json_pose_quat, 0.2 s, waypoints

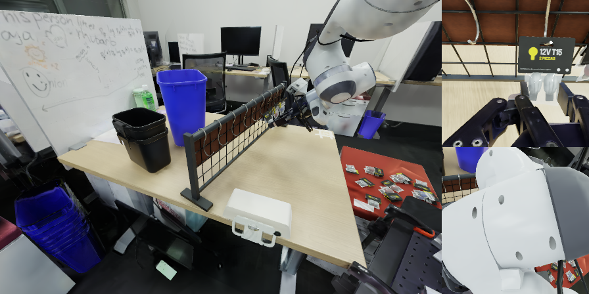R 641 -84 133, 72 22 -66, 29 -96 0, 37. Camera 229 513 460, 67 -51 -54, -61 -79 -1
{"arm": {"position": [0.641, -0.084, 0.133], "rotation": [0.061, -0.902, -0.136, -0.406], "gripper": 0.037}}

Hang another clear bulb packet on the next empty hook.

{"arm": {"position": [0.647, -0.082, 0.130], "rotation": [0.066, -0.891, -0.134, -0.429], "gripper": 0.026}}
